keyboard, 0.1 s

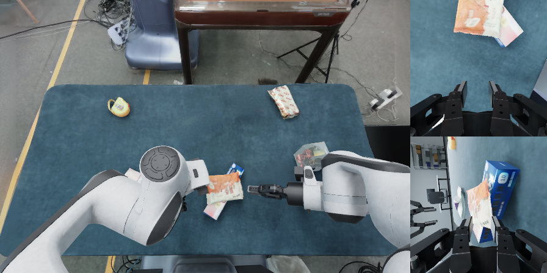R 174 782 128, -90 41 15, 41 91 -7, 28. L -76 708 110, 0 100 0, 27 0 -96, 32. Camera 874, 0 92 39, 100 0 0

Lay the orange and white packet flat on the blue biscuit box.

R> d6 r11 s1 x1 L> x1
